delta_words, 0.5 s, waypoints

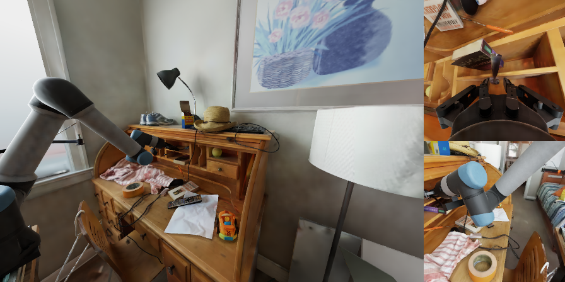R -278 248 888, 70 45 55, -60 -4 80, 36. Camera 509, 0 21 98, 100 0 0

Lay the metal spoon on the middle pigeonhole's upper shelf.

R left 48 down 19 near 33 tipaway 6 cw 1 tipright 11 open 1
